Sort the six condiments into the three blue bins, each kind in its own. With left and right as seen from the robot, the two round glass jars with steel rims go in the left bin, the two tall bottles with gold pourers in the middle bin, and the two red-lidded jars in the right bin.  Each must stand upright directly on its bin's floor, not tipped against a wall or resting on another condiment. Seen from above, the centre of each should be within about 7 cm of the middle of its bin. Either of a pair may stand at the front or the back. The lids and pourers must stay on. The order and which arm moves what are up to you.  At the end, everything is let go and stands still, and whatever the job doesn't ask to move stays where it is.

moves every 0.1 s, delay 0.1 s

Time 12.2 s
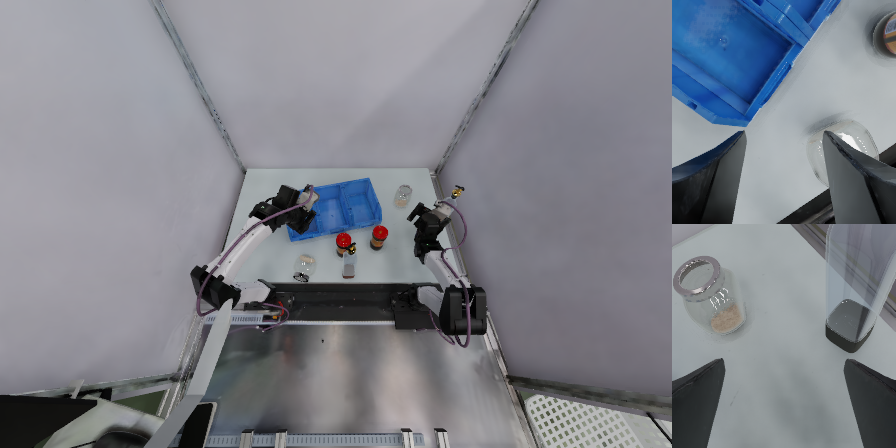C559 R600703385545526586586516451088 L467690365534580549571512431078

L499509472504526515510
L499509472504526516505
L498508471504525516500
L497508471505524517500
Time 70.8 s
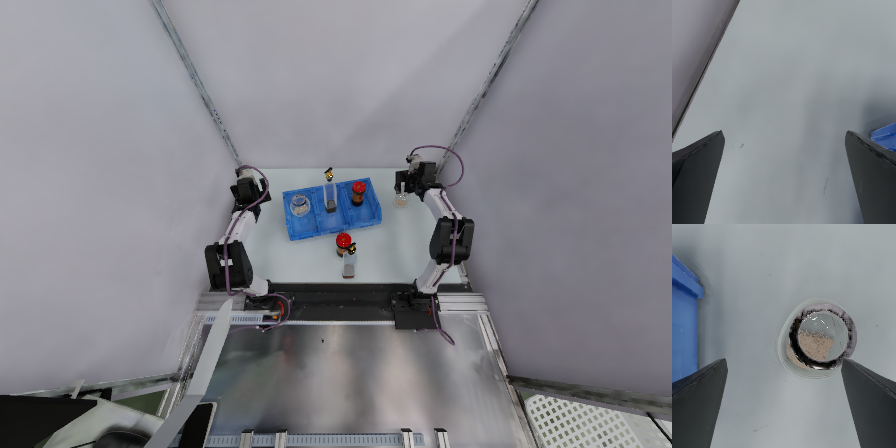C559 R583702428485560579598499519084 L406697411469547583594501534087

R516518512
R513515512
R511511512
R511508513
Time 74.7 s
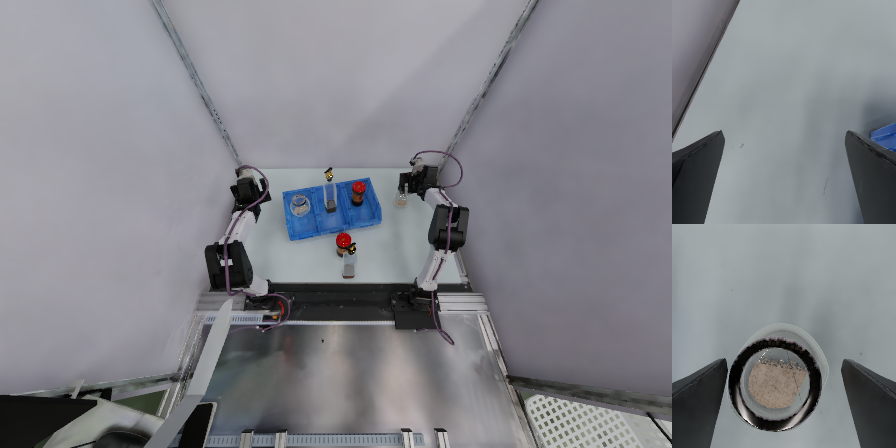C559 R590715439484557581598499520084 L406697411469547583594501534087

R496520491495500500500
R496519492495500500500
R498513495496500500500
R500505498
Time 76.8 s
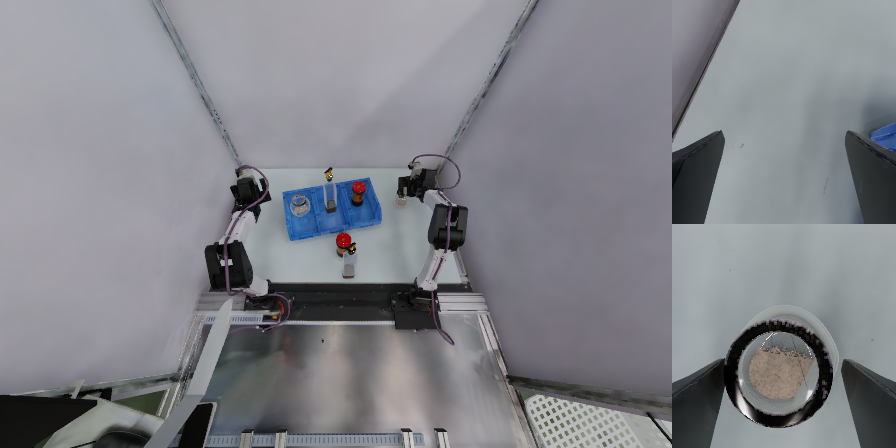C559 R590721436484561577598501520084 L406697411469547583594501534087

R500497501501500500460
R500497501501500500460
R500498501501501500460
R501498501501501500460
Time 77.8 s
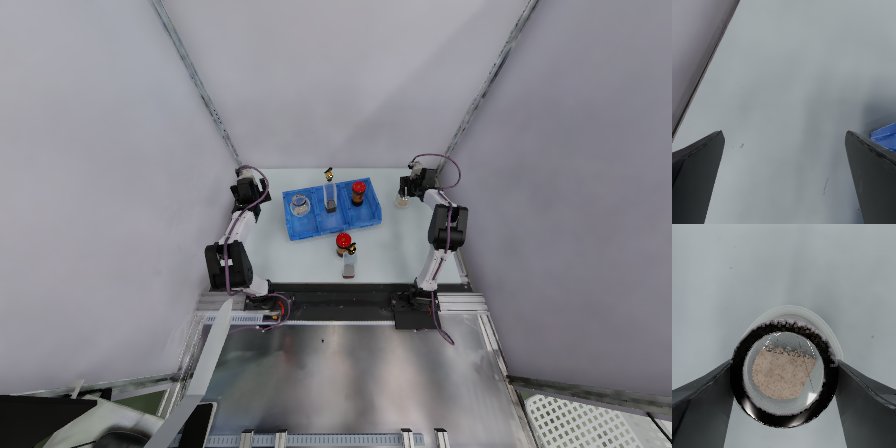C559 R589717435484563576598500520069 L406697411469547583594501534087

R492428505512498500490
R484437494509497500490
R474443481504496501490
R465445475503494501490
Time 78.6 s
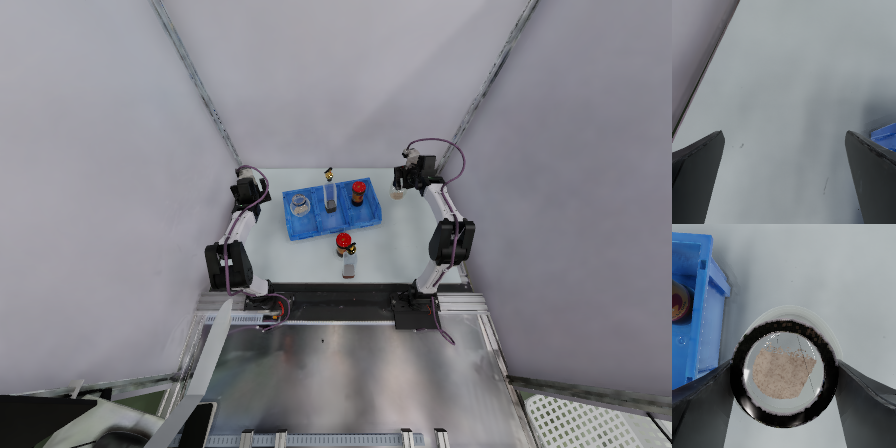C559 R572690425476559578595498531069 L406697411469547583594501534087

R475470482505498502490
R469474478504497502490
R473477480503497502490
R470478479503496502490
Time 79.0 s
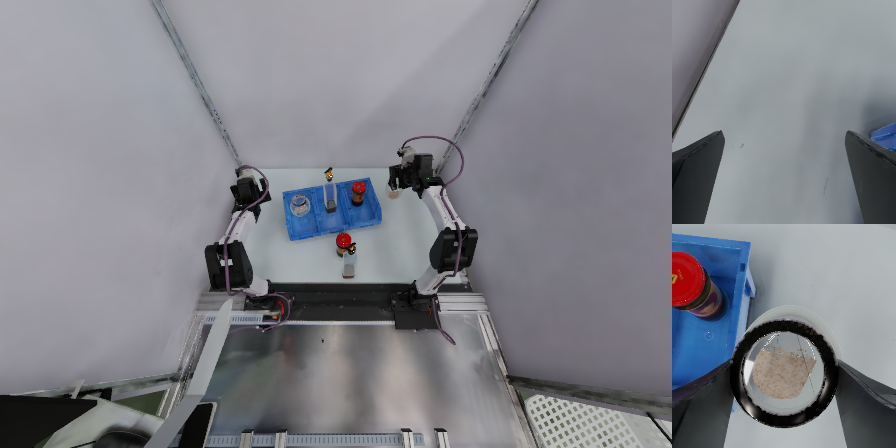C559 R562683418472557577593498536069 L406697411469547583594501534087

R471480480503497502490
R468480478503496502490
R475482481503498502490
R472481482503497503490
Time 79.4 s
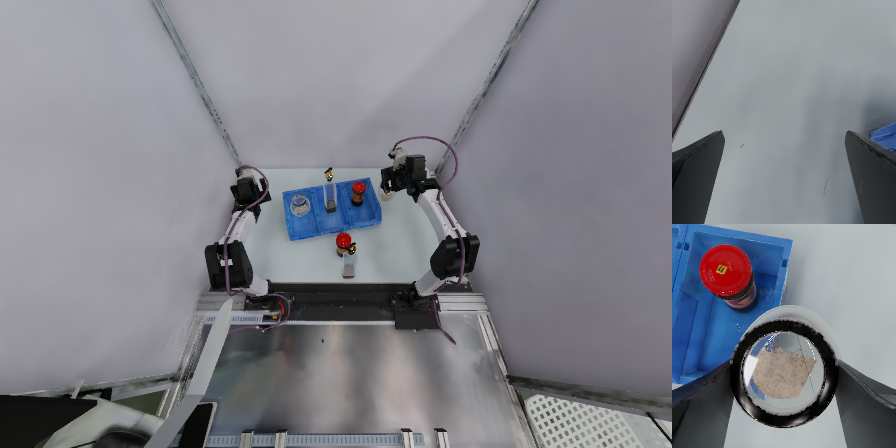C559 R553680412468557576592498540069 L406697411469547583594501534087

R471481482503497503490
R467481481502496503490
R473482485503497502490
R470479486503497503490
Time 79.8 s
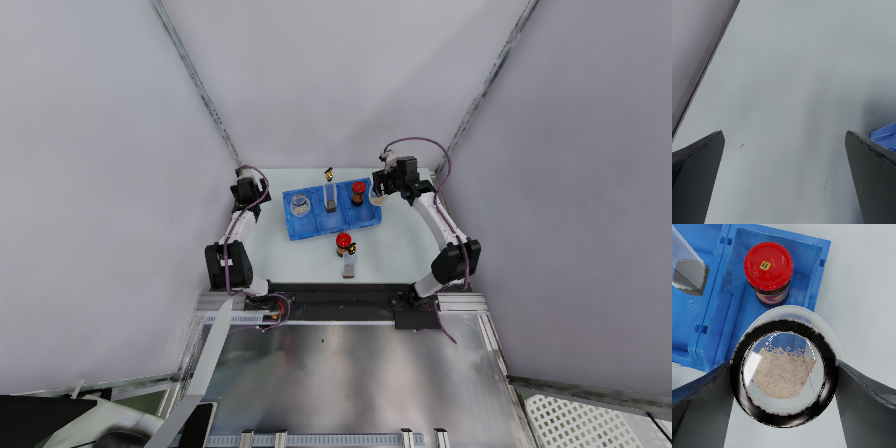C559 R543679406464559572589498546069 L406697411469547583594501534087

R468474487504497503490
R464469487505496504490
R471466492506497504490
R467464494507497505490
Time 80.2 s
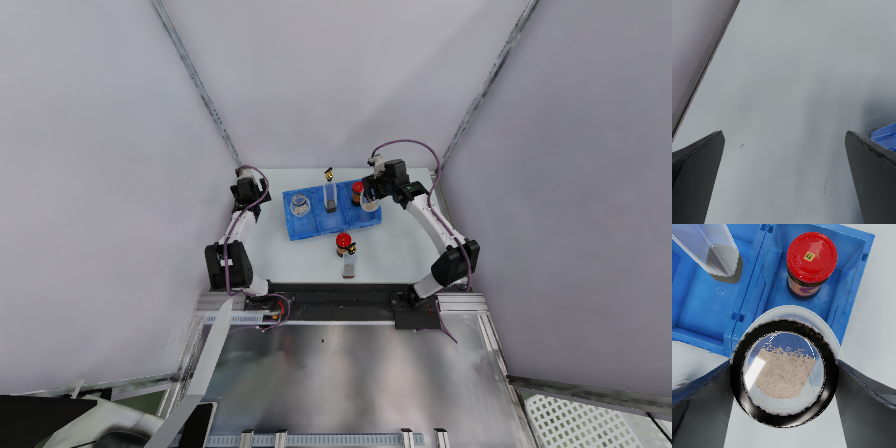C559 R533677399459561568585499552069 L406697411469547583594501534087

R465467494506497505490
R461470494505496504490
R467475497505497504490
R464481499503496504490
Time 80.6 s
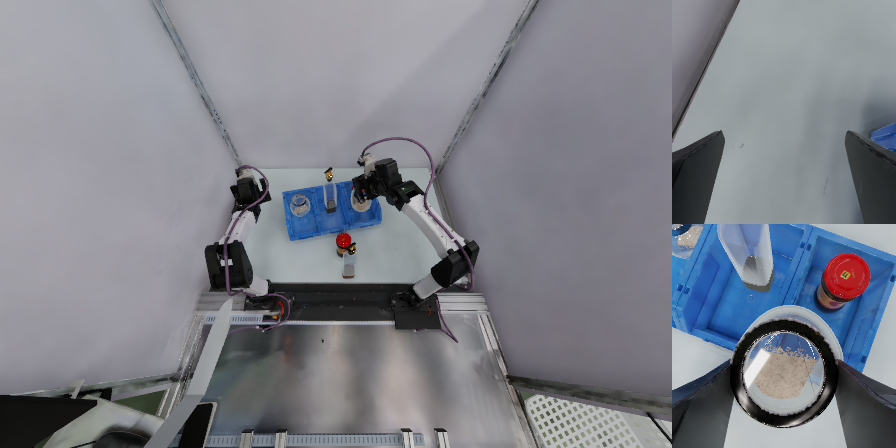C559 R520671394453558567581499559069 L406697411469547583594501534087

R463486500503497504490
R457486500503496503490
R463485502503497504490
R460484500503496505490
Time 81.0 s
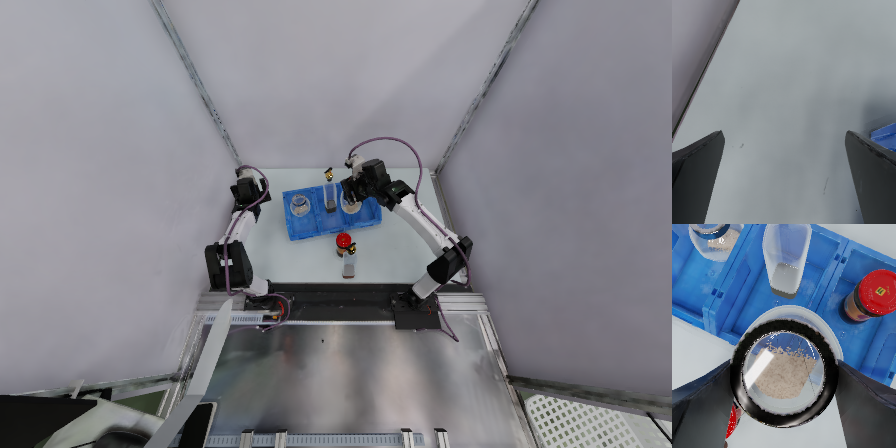C559 R509671391449559562577499564069 L406697411469547583594501534087

R460484502504497505490
R456485502504497505490
R462487503504498504490
R459488501503497505490
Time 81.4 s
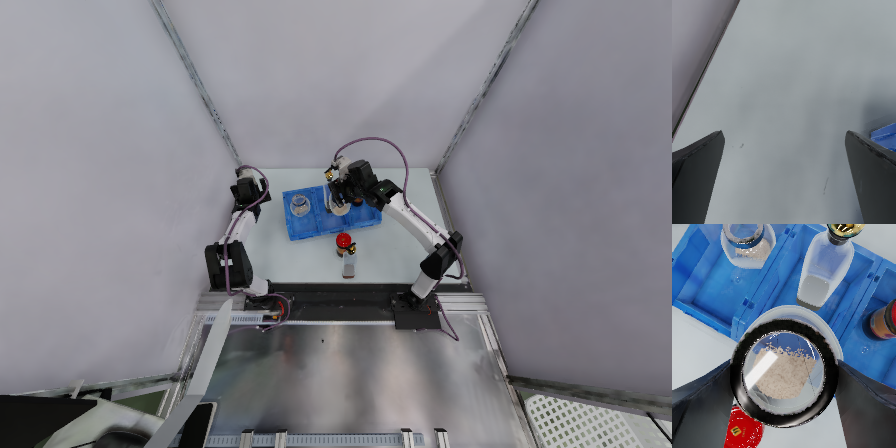C559 R498671389445559560573499568069 L406697411469547583594501534087

R459488502503497505490
R454487504503497505490
R462487505504498505490
R460491503503497505490
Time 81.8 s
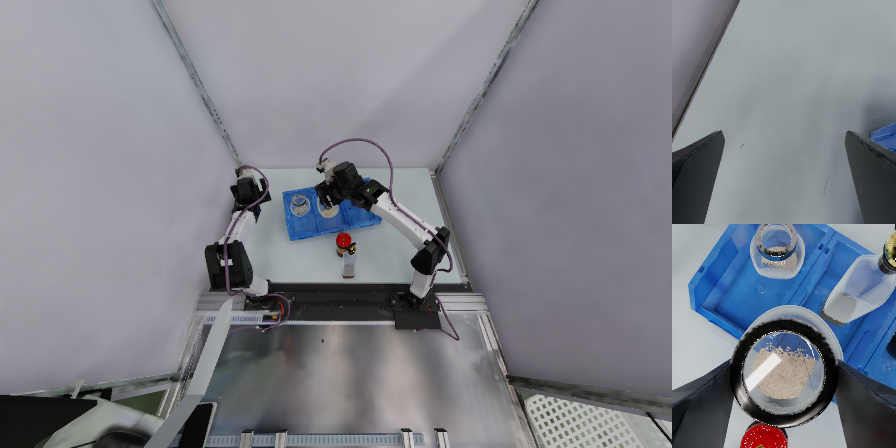C559 R485672387442559556569499573069 L406697411469547583594501534087

R459493502503497504490
R452491503503496505490
R460490506504498505490
R461497505503496505490
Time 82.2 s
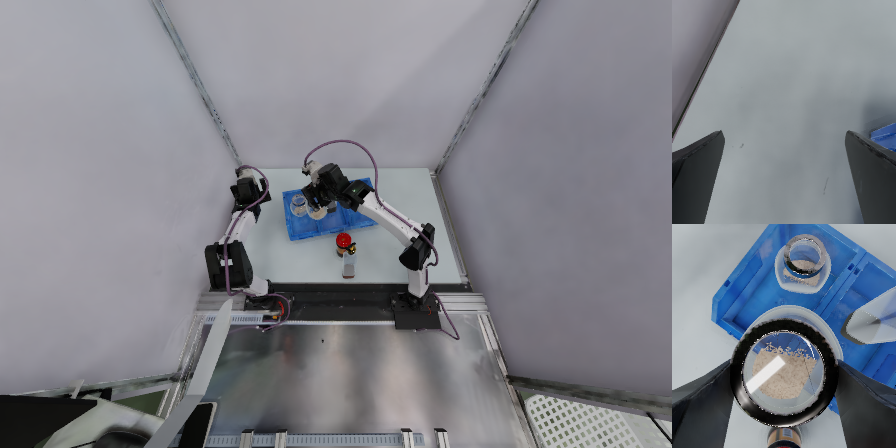C559 R474673386439558553565499576069 L406697411469547583594501534087

R462501507502496504490
R455502509503494505490
R462499509503495505490
R471509512503493505490
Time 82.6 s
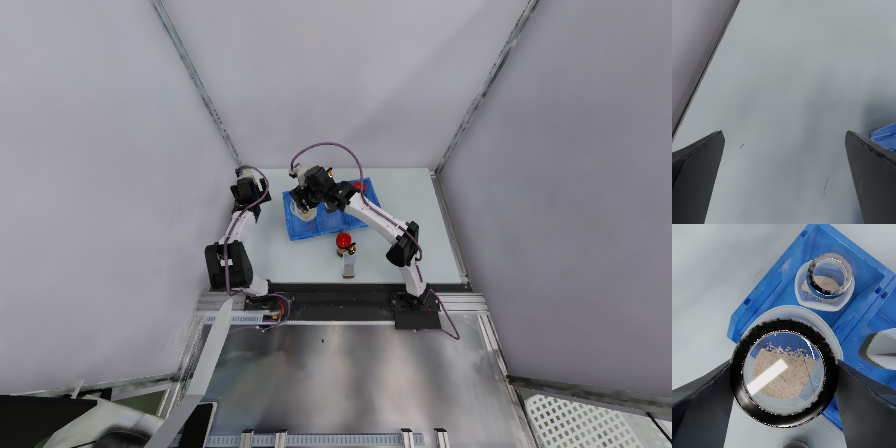C559 R464678388437559551562499578069 L406697411469547583594501534087

R477515514503492504490
R476519519504490505490
R478518520504492506490
R484528522504493505490
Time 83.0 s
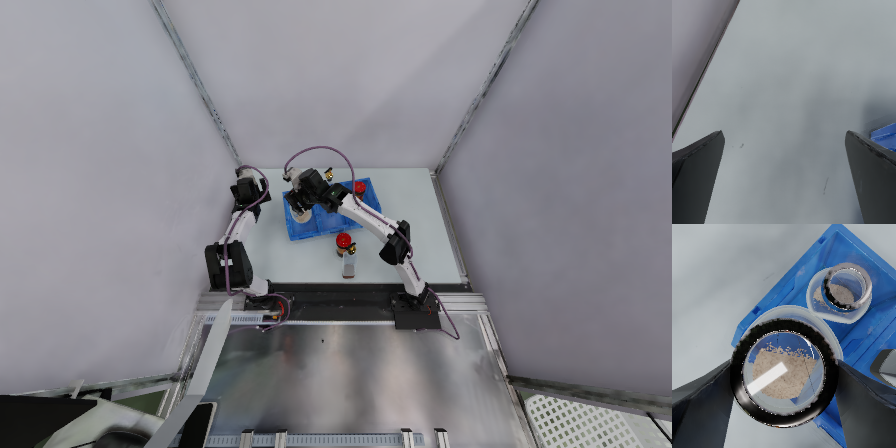C559 R459684389433559546556499583069 L406697411469547583594501534087

R490534523503495504490
R492535523504495505490
R491521521505495507490
R489521520506496508490
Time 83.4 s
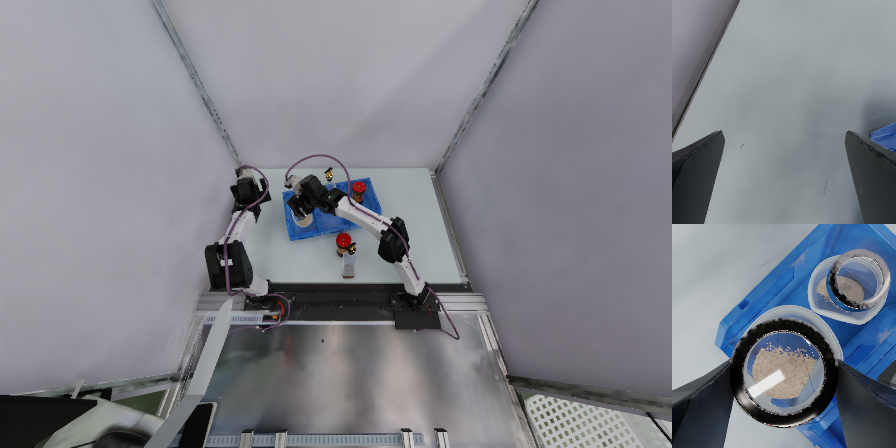C559 R460699392434563542553500585069 L406697411469547583594501534087

R488523518506496509490
R488527517506497508490
R490522515505497508490
R490510515506498508490
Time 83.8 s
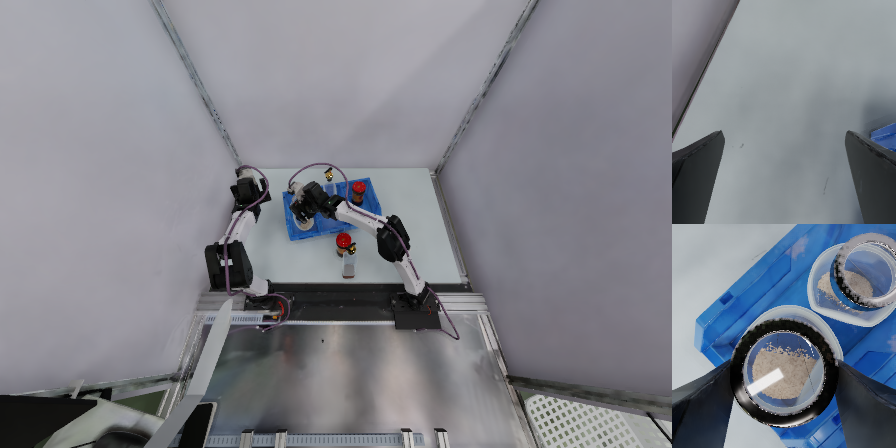C559 R459711393433562541552500586069 L406697411469547583594501534087

R489502515506498508490
R490500514506498508490
R491502513505498507490
R493507511504499506490
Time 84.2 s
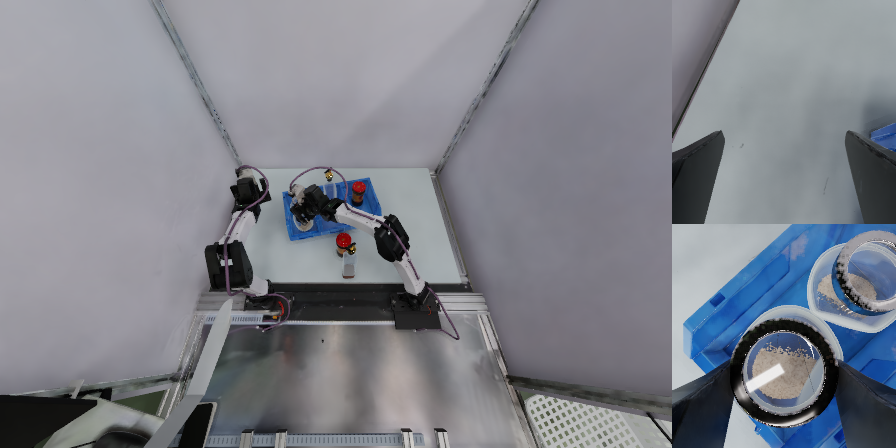C559 R458712394431559542551499586069 L406697411469547583594501534087

R494509510503499505490
R496510509502499503490
R497510507501499502490
R498509506500499502490
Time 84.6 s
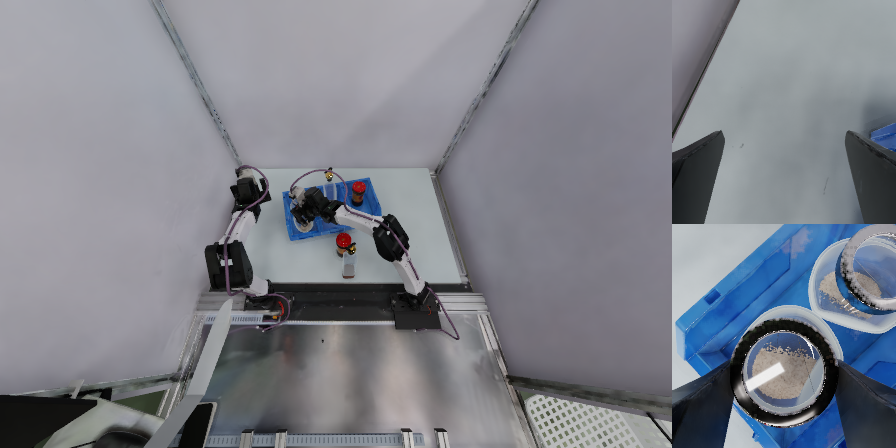C559 R458715394431560541551499586069 L406697411469547583594501534087

R499509505500499501490
R499510504
R500512503499499500490
R501514502498499499490
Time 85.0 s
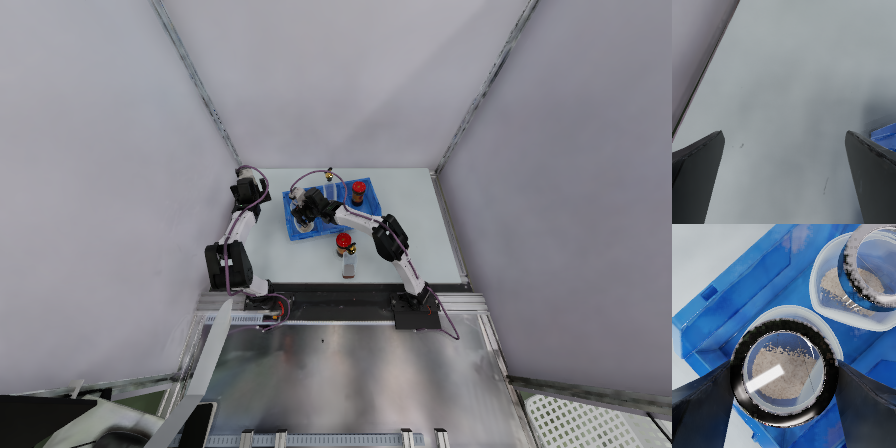C559 R459717394432561541551499586069 L406697411469547583594501534087

R500511503
R500509503499499500514
R499506504500499501513
R498504504500499502513
